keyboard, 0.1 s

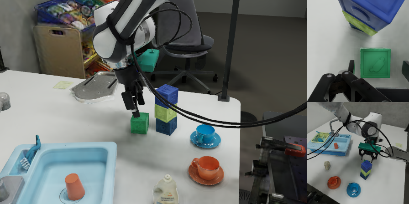R -45 489 797, 26 96 -4, -16 0 -99, 77. Camera 569, 0 50 87, 100 0 0

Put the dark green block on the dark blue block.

> f6 x1
